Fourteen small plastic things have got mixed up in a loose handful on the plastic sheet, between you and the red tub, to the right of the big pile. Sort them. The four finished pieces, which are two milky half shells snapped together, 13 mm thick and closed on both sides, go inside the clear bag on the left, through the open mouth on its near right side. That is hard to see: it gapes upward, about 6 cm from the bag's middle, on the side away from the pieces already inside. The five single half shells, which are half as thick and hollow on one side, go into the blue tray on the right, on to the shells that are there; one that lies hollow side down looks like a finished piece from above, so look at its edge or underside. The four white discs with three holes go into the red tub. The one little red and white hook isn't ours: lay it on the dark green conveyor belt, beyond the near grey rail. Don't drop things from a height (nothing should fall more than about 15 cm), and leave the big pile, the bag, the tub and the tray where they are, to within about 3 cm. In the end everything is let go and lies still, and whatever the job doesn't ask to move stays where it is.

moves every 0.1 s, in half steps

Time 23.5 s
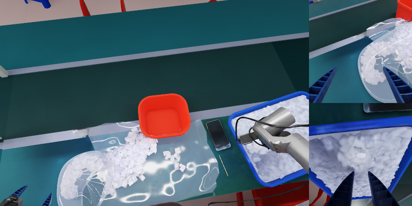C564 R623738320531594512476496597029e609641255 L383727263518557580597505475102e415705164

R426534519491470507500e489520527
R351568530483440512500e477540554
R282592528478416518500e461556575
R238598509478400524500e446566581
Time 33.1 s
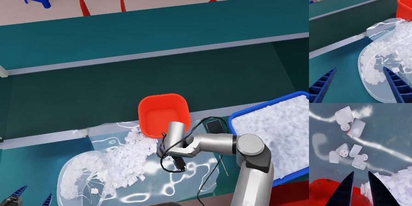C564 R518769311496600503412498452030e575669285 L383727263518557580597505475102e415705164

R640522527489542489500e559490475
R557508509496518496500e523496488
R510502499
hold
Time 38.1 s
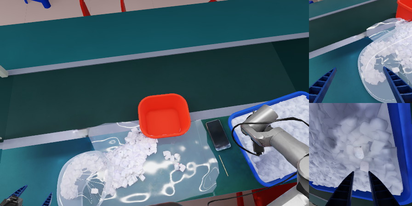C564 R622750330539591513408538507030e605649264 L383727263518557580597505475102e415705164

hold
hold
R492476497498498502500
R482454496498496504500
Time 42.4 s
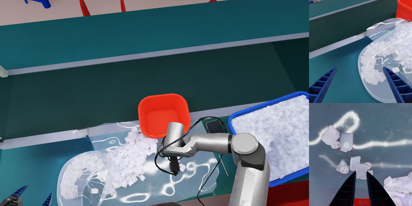C564 R517773307500600499401500484021e572670287 L383727263518557580597505475102e415705164

R545430530502514500490
R570432541502522500490
R586436546502526500490
R582436546502524500490
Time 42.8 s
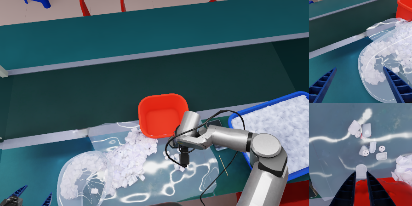C564 R531759315500600499400500500021e583660283 L383727263518557580597505475102e415705164

R584438546502524500490
R584438548502526500490
R586438546502526500490
R584436548502526500490
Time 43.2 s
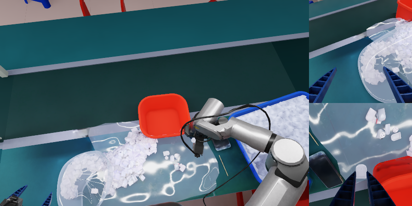C564 R548747323500600499401500517021e591653278 L383727263518557580597505475102e415705164

R586436546502526500490
R584436548502526500490
R551460531502516500490
R515484513502506500490e500484498
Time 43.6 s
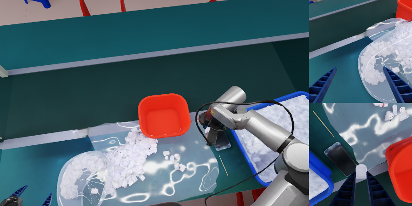C564 R561738330500600500405500530021e595648275 L383727263518557580597505475102e415705164

Re496490502
R502496502
hold
hold
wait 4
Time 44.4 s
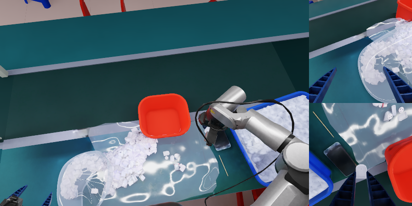C564 R561737330500600500405500530021e595647275 L383727263518557580597505475102e415705164

hold
R525512494498506502490e509502493
R590540478491524505490e533506469
R681566453489546507490e558508441
R756570430494560503490e572502416
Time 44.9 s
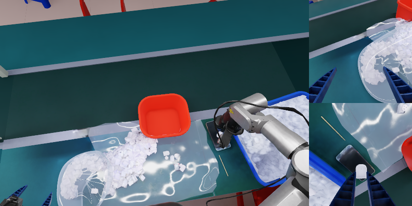C564 R577744327494600497410496544021e600648270 L383727263518557580597505475102e415705164

R788552411499564494490e565490410
R764524408503554486490e548482422
R681504431503534486490e527484448
R578500465501516492490e510492479
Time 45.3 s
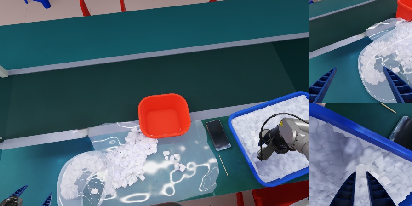C564 R627750311499600500432500573021e611645255 L383727263518557580597505475102e415705164

R515502491
hold
hold
hold
R498500502500498500514
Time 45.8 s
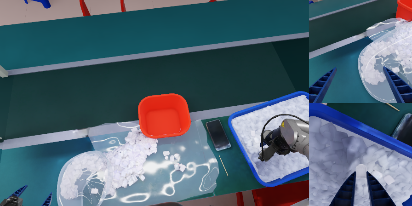C564 R628750310500600500433500574022e611645254 L383727263518557580597505475102e415705164

R498500502500498500510
R500502500500500500508
hold
hold
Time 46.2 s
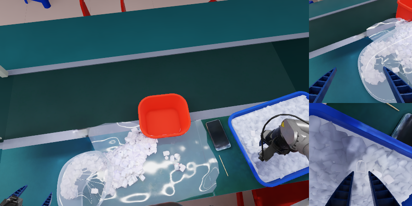C564 R628750310500600500433500574031e611645254 L383727263518557580597505475102e415705164

hold
R490478499500496500500
R482454498500494500500
R458442502502484500493
R434444502502476500493
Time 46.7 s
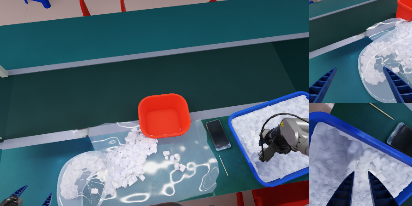C564 R623742309501600499427501568027e611640251 L383727263518557580597505475102e415705164

R449468503502484502500
R484488504502494502500
hold
hold
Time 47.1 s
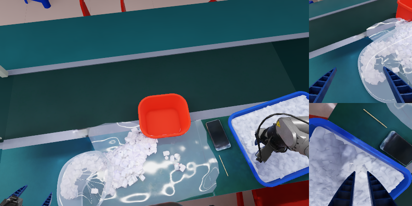C564 R618740310500600500424500565024e611639250 L383727263518557580597505475102e415705164

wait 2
R492504501500498500500e500502504
R463522507496494500500e494514520
R422548513492486501500e488530541
R378568517488478503500e478544562
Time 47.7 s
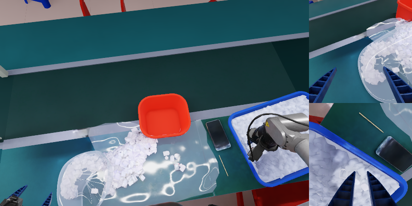C564 R609746311500600496420503560024e609642255 L383727263518557580597505475102e415705164

R350576516488474501500e465554573
R322578513490468501500e452560582
R302576507492462501500e438562585
R291568498496460500500e424562585
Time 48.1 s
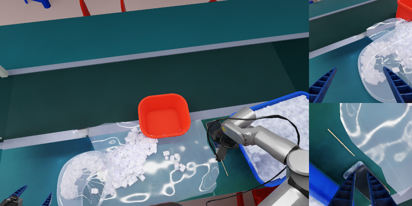C564 R574761314503600491409507542024e599654271 L383727263518557580597505475102e415705164

R286556488502458502500e412556578
R289542476504458504500e407550568
R302530467506462505500e404544557
R323520461508466505500e409536544
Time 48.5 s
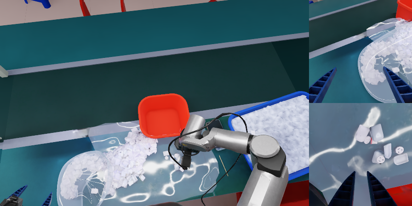C564 R533769310503600496402504517024e582664284 L383727263518557580597505475102e415705164

R351512460507470507500e421528533
R391506466507478507500e440518520
R434502476506486505500e463510511
R473500487502494500500e484504504
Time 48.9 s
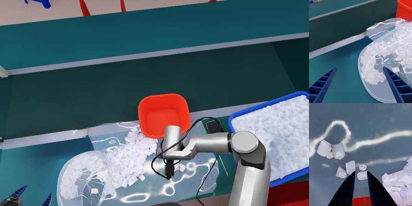C564 R515770304500600500400500505024e571667288 L383727263518557580597505475102e415705164

R492500497
hold
hold
hold
R498506500
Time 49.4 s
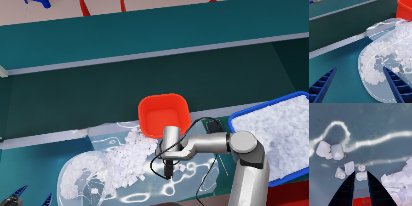C564 R514771304500600500400500504024e570668288 L383727263518557580597505475102e415705164

R498514500
R498524498
R500530496
R500526496
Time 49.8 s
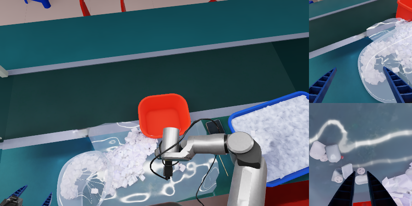C564 R514775304500600501400500504024e569670288 L383727263518557580597505475102e415705164

R500518496
R500512498
R500510498
R500506498498500500476
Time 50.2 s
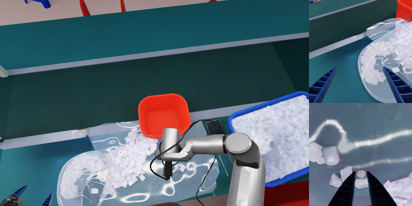C564 R514777304500600500400500504020e568671287 L383727263518557580597505475102e415705164

R500504498498500500476
R500502498500500502485
R500502498500500502485
R500502498500500500485
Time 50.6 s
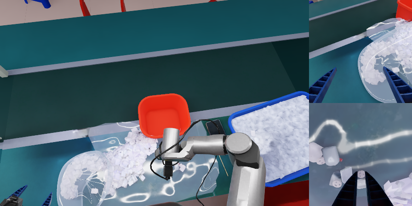C564 R514777304500600500400500504015e569671287 L383727263518557580597505475102e415705164

R500476498
R500450498
R498420504504500502490
R497404506510500503490
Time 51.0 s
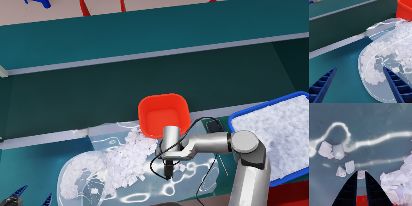C564 R514769303500600500400500505015e571666288 L383727263518557580597505475102e415705164

R500400520512498503490
R503406534510498503490
R506420563510500503490
R509434579510500503490
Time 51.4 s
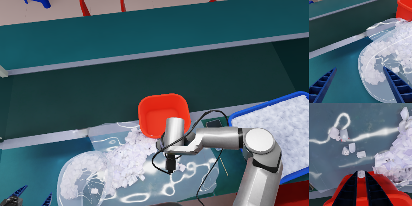C564 R514750309499600507400498503015e575656288 L383727263518557580597505475102e415705164

R514442590510502503490
R514442590508502503490
R514442590508502503490e492464501
R511442591508502503490e488464503
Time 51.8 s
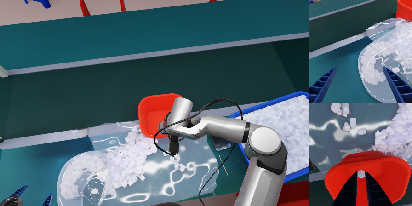C564 R517738329496599512400496503015e575649287 L383727263518557580597505475102e415705164

R511464557506502501490
R504488520
hold
hold
R497520508502496500490e496512502
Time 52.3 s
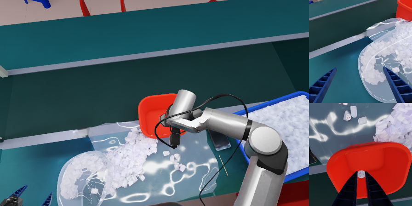C564 R518735334496599514400496504015e574647288 L383727263518557580597505475102e415705164

R495566534506486501490e485540507
R499622552510476499490e475574510
R507656551511470495490e471594505
R513652533509470493490e472592499
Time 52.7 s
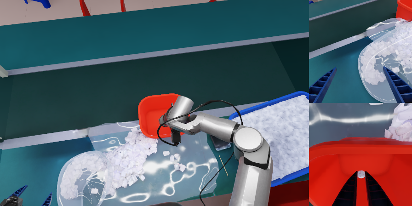C564 R517754344494598521401497486015e570660289 L383727263518557580597505475102e415705164

R513606515507482495490e482564494
R510546501502494498490e496528496
R502510498
hold
